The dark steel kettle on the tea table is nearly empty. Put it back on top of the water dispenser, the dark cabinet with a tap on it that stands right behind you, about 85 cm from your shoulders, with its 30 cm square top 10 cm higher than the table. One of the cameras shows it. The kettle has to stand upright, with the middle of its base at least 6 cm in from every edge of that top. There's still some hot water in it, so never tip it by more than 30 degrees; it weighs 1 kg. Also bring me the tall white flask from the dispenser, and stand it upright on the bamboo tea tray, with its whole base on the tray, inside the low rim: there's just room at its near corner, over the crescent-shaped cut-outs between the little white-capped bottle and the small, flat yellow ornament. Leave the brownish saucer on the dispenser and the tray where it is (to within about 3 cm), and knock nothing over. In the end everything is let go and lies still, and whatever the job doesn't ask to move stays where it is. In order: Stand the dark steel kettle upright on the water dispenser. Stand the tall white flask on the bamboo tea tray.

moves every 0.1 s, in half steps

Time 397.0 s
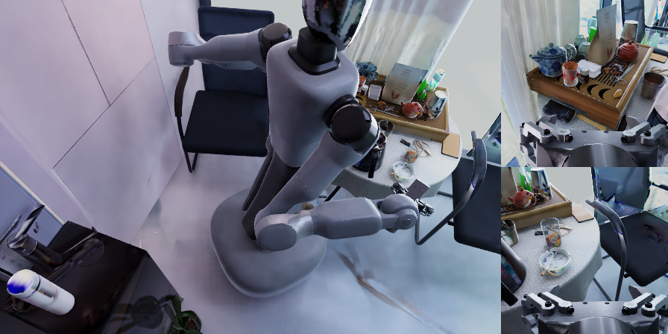C553 R645738400559562552566501425102e514700350 L580731543583554514518497402101e436663503

R504492530500494500460
R510484558497488501460
R514476571498484499460e561504442
R508474573498482499478e572488423
R501482573495480502489
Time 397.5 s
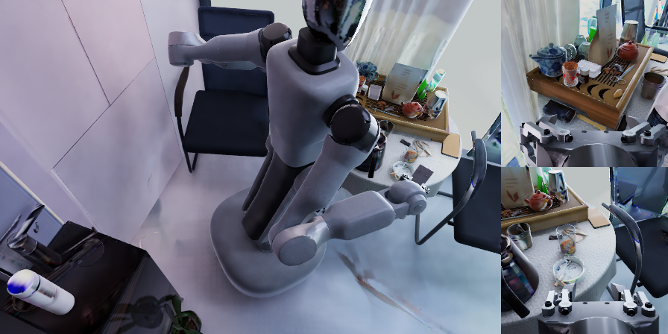C553 R648734414553563557573500432053e527697338 L580731543583554514518497402101e436663503

R501480573495480502500
R482490570488478505500e660378360
R472494569485476508500e684368388
R470496559485476508500
R463498551482474508500
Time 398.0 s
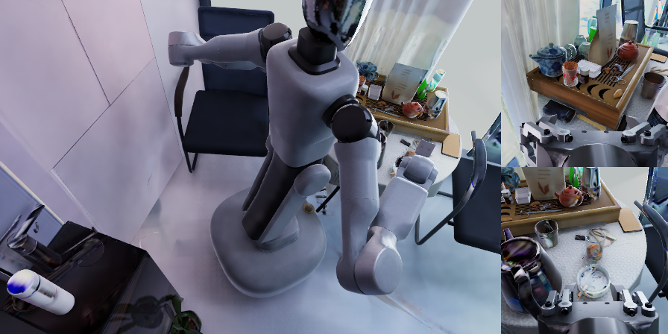C553 R644731431538571559584499446051e566671312 L580731543583554514518497402101e436663503

R456498551476472510500e692370486
R445502547472470510500e697358514
R442504539470472509500
R463502521484484505500
R471500516485486503500
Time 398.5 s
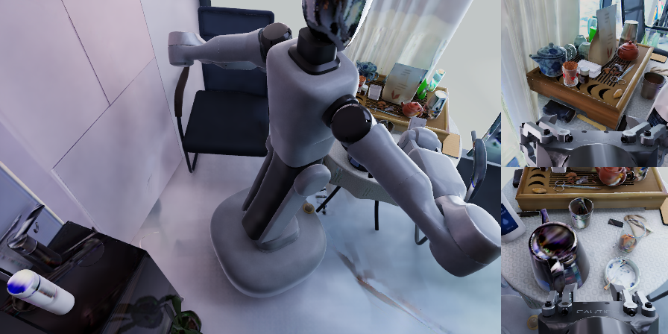C553 R633731440521585549593498464051e605643317 L580731543583554514518497402101e436663503

R462506516483486507500
R465502518482482504500
R479502509491490504500
R485502508492492502500e540432551
R483504507491494504500e545418563
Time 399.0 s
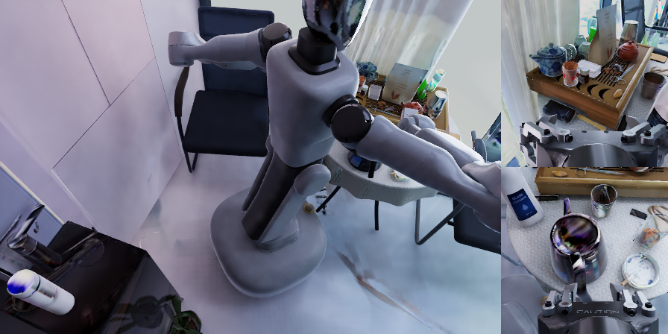C553 R625732443512591541597499474051e622626330 L580731543583554514518497402101e436663503

R487502502488492501500
R489502503493494501500
R490500506495494502500
R491502504495496502500e520438556
R491502504495496502500e518428564
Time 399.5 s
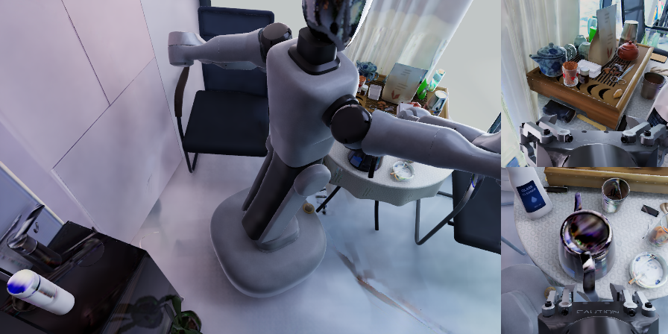C553 R622733444508593536598499479051e628613342 L580731543583554514518497402101e436663503

R494502499493496501500
R492500502495496502500
R496500503e504470530
Re502476522
hold
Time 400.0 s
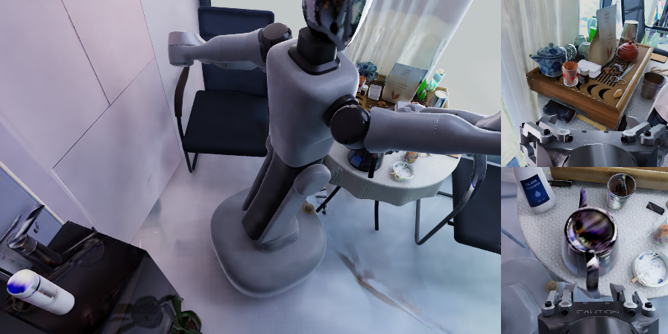C553 R621733444507594533598499481051e631605351 L580731543583554514518497402101e436663503

hold
hold
R502522508500502500500
R503544515500504500500
R500556516
R499554518e542524561
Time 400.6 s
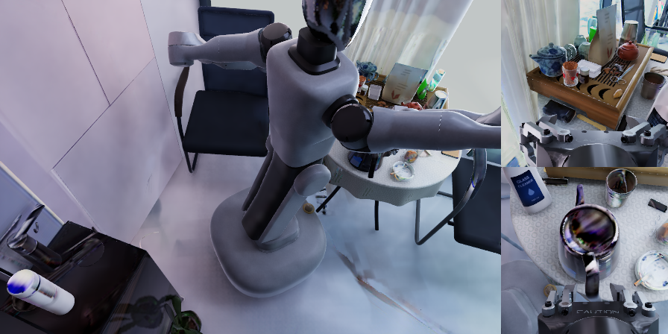C553 R621741447508594533598499479051e637609358 L580731543583554514518497402101e436663503

R501534512e525514541
R501528510500502500500
R505528516
R501530514
R503522511
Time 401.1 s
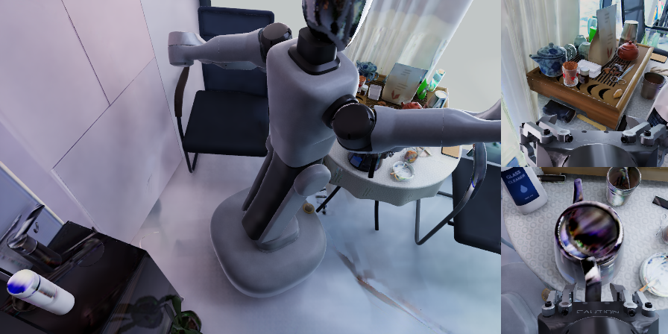C553 R622748451508594533598499478051e642613367 L580731543583554514518497402101e436663503

R502516508
R501514510
R500512509
R501512507
R500508504
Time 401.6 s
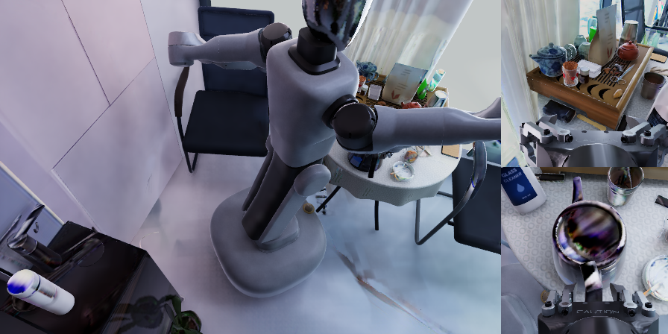C553 R623751452508594533598499478051e644615370 L580731543583554514518497402101e436663503

R500508504
R502508505
R502508505
R500504504500500500460
R499502502500500500460
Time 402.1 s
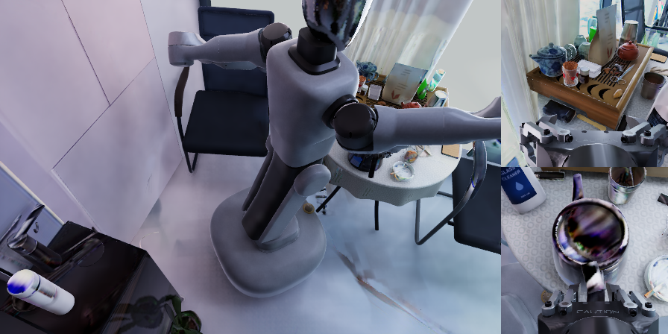C553 R622752453508594532598500478031e645616372 L580731543583554514518497402101e436663503

R503500504501498498461
R501500503500498500479
R499500502500500500479
R499500502500500500479
hold
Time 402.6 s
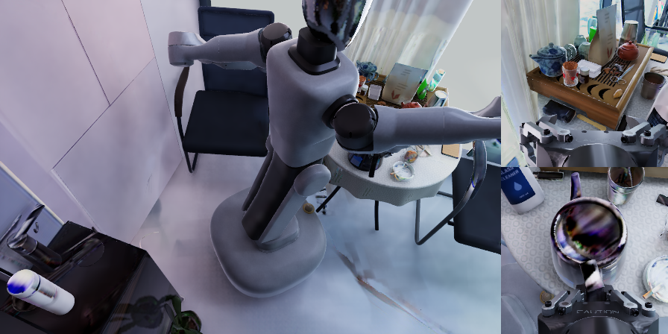C553 R623753453508594532598499478022e645616372 L580731543583554514518497402101e436663503

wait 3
R499496502
R499494502
R499486502
R501480503
R503468504
R505462503
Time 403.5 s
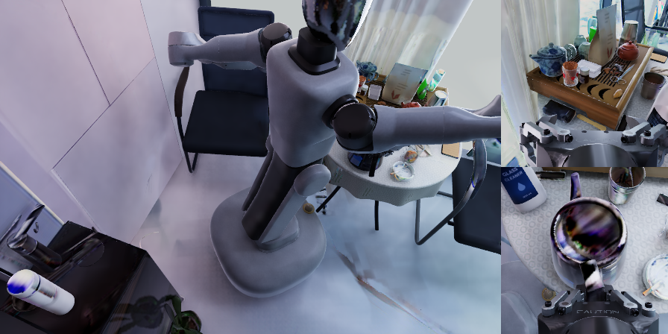C553 R622749452507595531598500479022e643613370 L580731543583554514518497402101e436663503

R505454498
R505450491
R511450479
R517450468
R526464460504498497490
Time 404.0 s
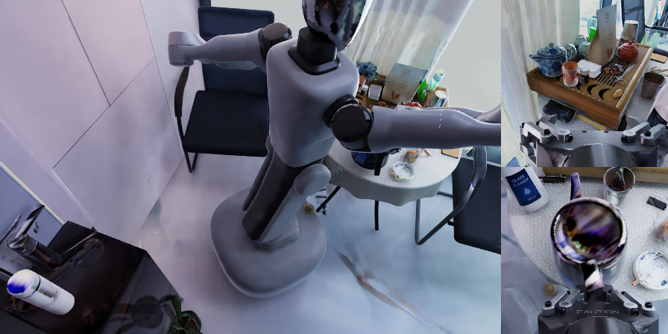C553 R624739446507595532598500480022e636607358 L580731543583554514518497402101e436663503

R532474458
R523486474e468472476
R520490479501500498490e474466493
R521490475
R524494468501498498490
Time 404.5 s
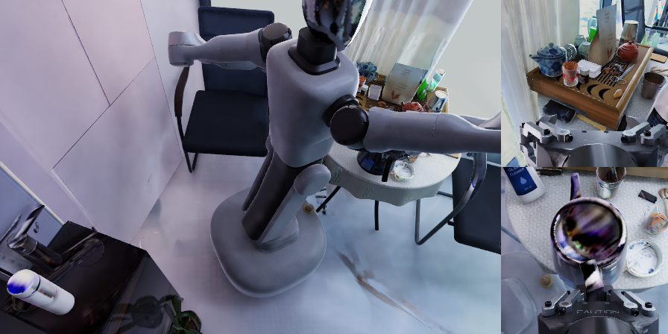C553 R628737437506595532598500482022e628603349 L580731543583554514518497402101e436663503

R519492485e481478494
R515494490e485472508
R513492489
R512494486501498498490
R511494492
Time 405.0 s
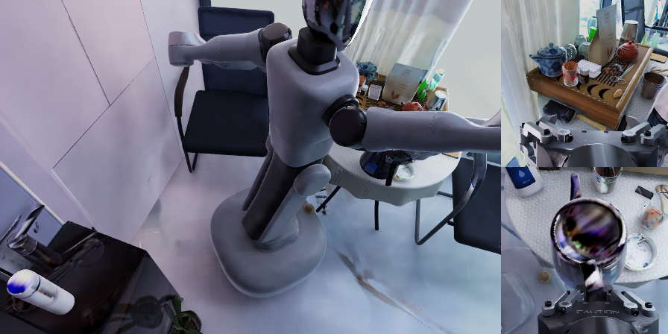C553 R629737433505595532599500483022e624599348 L580731543583554514518497402101e436663503

R512494495e490484501
R510494494e489484503
R510494494
R508494493504498497490
R507492499
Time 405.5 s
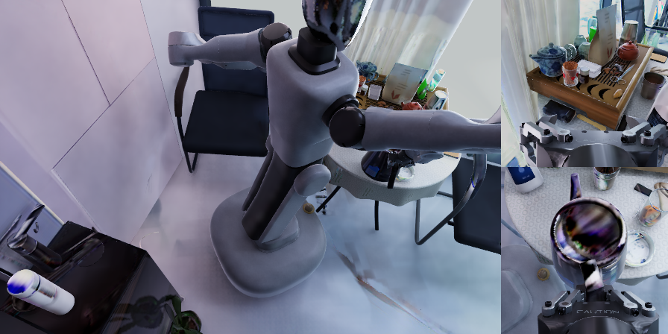C553 R630737430505595532599500484022e622597348 L580731543583554514518497402101e436663503

R507494504
R505494507e500494504
R505494507e500494504
R504496505
R504496505
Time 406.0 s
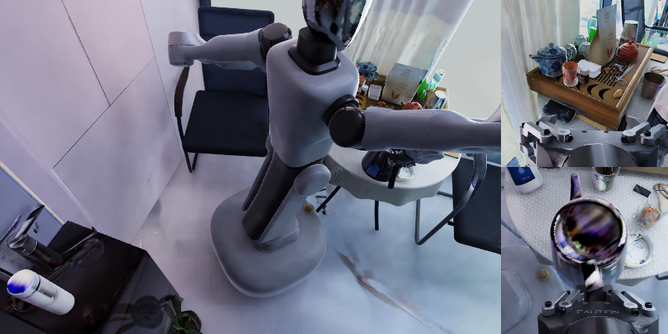C553 R630737430506594533599500485022e622596348 L580731543583554514518497402101e436663503

R504496505
R503496504
hold
hold
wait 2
R501500489
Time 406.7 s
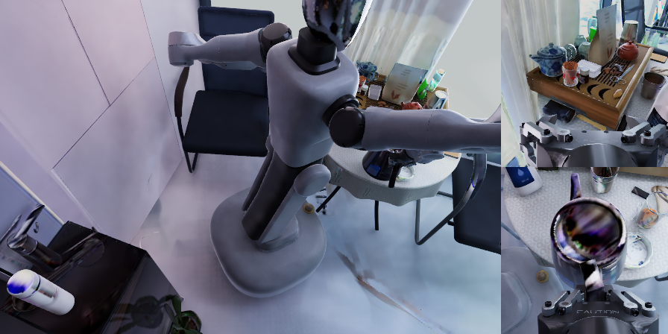C553 R631736430506594533599499484022e621596347 L580731543583554514518497402101e436663503

R503500479500498500490
R504500459498496499490
R504500447498494499490
R500500434
R494500426500496500490e447480471
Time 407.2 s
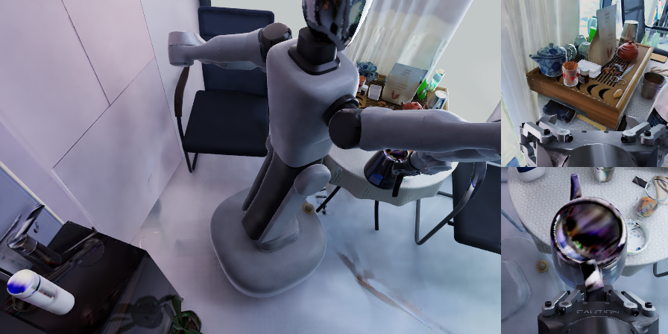C553 R631736418505594533599499489022e613592343 L580731543583554514518497402101e436663503

R493500425500496500490e450478480
R489500428499496502490
R488500425498496499490
R486502424498496499490
R481504426
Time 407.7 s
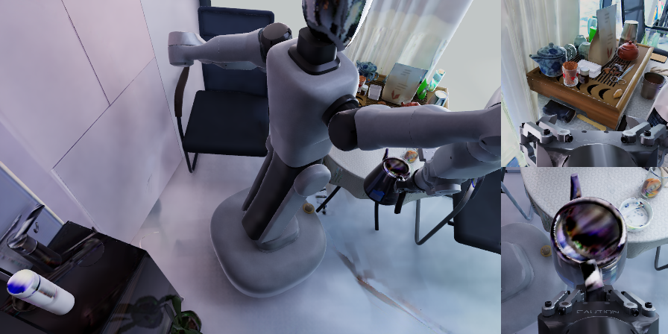C553 R627736401503594535600499494022e603585342 L580731543583554514518497402101e436663503

R479504425497498501490
R479504425497496501490
R474504427e476484503
R471504427497498501490e477488501
R470504429497496501490
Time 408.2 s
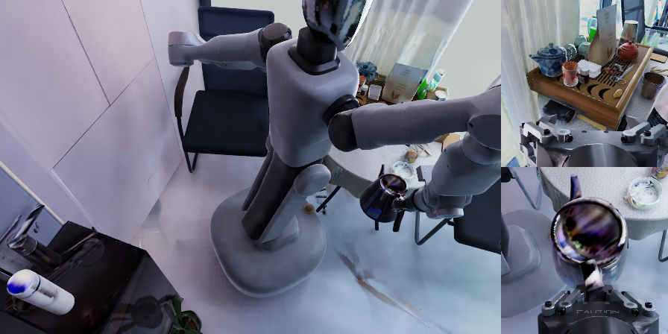C553 R621737384501594534600499498022e597581343 L580731543583554514518497402101e436663503

R467504432
R463504430497498501490
R462504432497496501490
R459504432497496501490
R457502433497496501490
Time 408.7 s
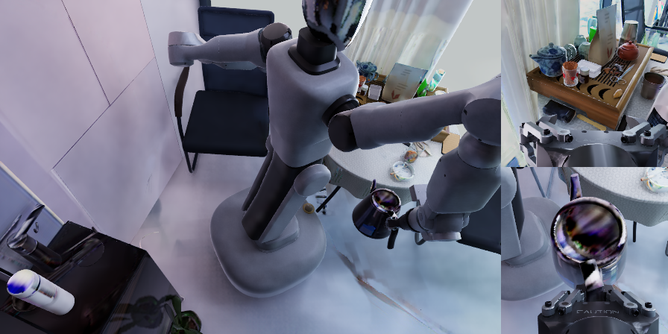C553 R612738369500594534600499503022e595579344 L580731543583554514518497402101e436663503

R455502437
R450502441498496499490
R446500441498496499490
R444500444499496502490
R445500447499496502490
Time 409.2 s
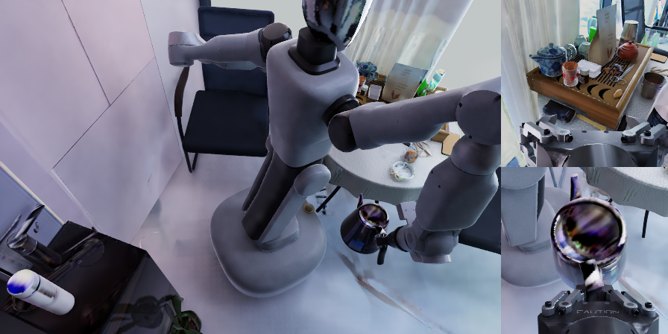C553 R599738355498594534600498509022e592579343 L580731543583554514518497402101e436663503

R442500448497496501490e474500486
R437498452499496502490e469500486
R437496457499496502490
R436496458497494501490
R433496459497494501490
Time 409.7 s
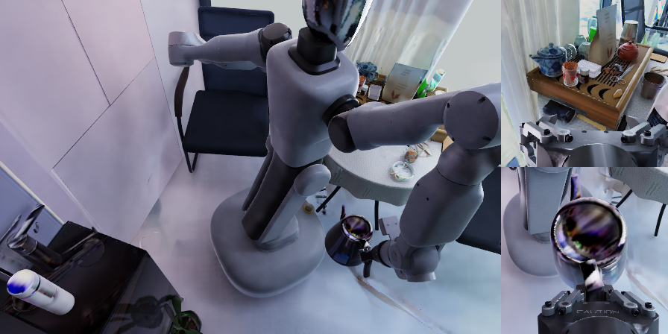C553 R584738345496594534599499515022e586579340 L580731543583554514518497402101e436663503

R432494461499496502490
R430494462499496502490
R429494464499494502490
R429492468497496501490
R428492470497496501490
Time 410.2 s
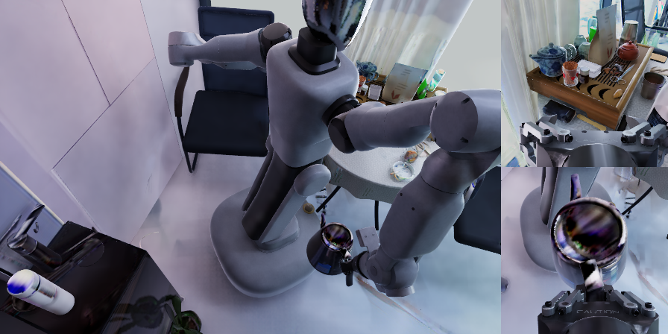C553 R568736338494594534598498521022e581580338 L580731543583554514518497402101e436663503

R428492470497496501490
R427492472497494501490e500504496
R425490475497494501490e508504498
R418488476497494505490
R417488477497496505490
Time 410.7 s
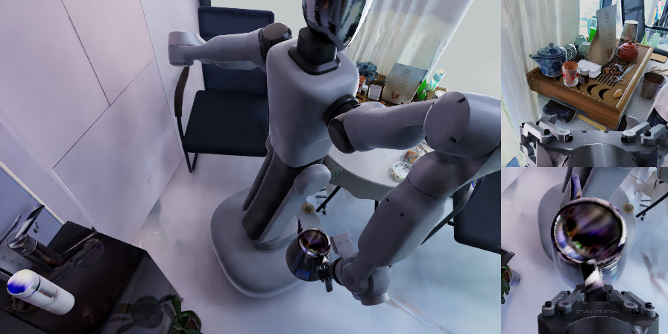C553 R551735333492594533596498527022e578581336 L580731543583554514518497402101e436663503

R423488479499496502490
R422486480499494502490e508512489
R418486478496494503490e517514489
R414484483498494504490
R410484485498494504490
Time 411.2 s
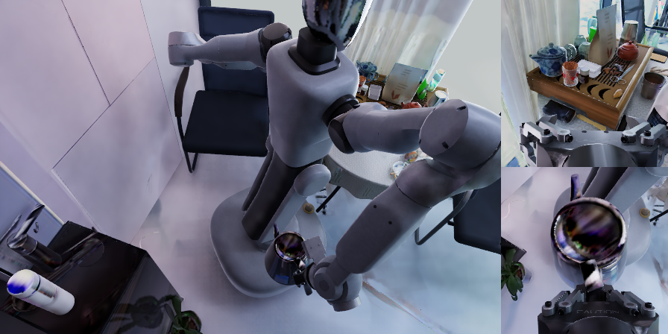C553 R533733330491594533594498533022e576583333 L580731543583554514518497402101e436663503

R417486485498494504490
R418484487498494504490e494514485
R418482487498494504490e496514486
R414480490498494504490
R413480489498494504490
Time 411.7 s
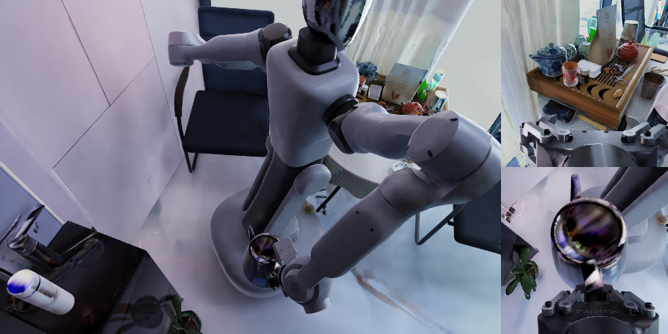C553 R516730328489594532592498538022e572586329 L580731543583554514518497402101e436663503

R415480488498494504490
R415480488498494504490
R414480490498494504490
R413478492498494504490
R413478492499494502490e470510493
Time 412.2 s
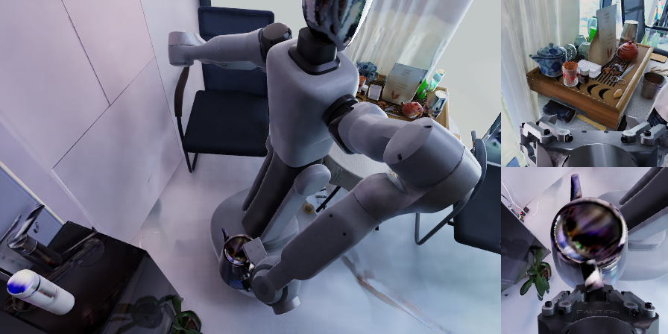C553 R498728326487594531590498544022e562588327 L580731543583554514518497402101e436663503

R413478493499492502490e470510493
R413476493498492504490
R412476495497494505490
R412476495498492504490
R413474496498492504490
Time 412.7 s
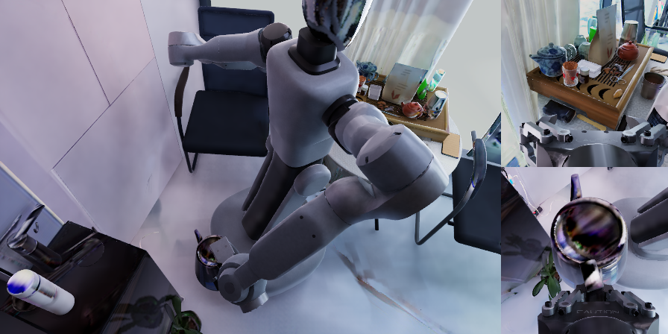C553 R481725325485594530587497550022e552591327 L580731543583554514518497402101e436663503

R413474496498494504490e437492523
R417476498500494504490e433490527
R426478498498494504490
R440480497498494504490
R447480501
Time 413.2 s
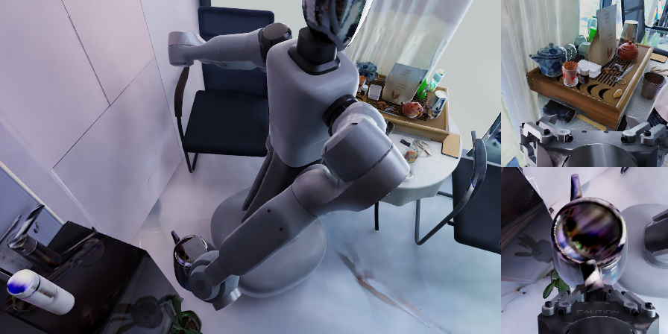C553 R467723324484594529584498554022e540590331 L580731543583554514518497402101e436663503

R452480501500496504490e460488528
R458480502e456484535
R465482497
R472484496
R475484500
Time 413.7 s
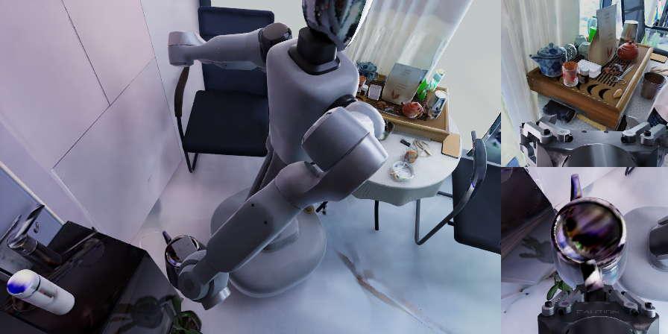C553 R462723324484594528583498555022e532590335 L580731543583554514518497402101e436663503

R471482503500498504490e478488524
R470482504e473488529
R472482501
R474484497499496502490
R478484499
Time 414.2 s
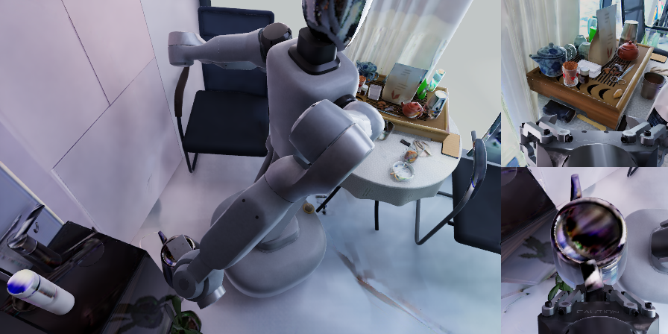C553 R459723324483594528582497557022e528589338 L580731543583554514518497402101e436663503

R478482502
R482482504
R482482504
R482484504
R482484504
R484484500
